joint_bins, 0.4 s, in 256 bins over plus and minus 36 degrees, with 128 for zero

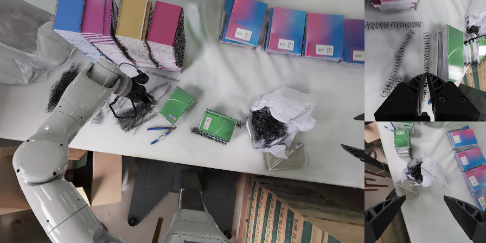R joints 70 -41 -100 -81 67 -2 68, 397 -429 282, 11 33 -94, 94 -34 0, 90. L joints 4 -45 34 -62 -88 47 -50, 434 219 48, -14 -56 -82, -42 -72 56, 11. Camera 333 83 931, 4 1 -100, 14 -99 -1

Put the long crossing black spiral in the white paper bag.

128 128 128 128 128 128 128 255 81 135 146 92 130 131 133 0
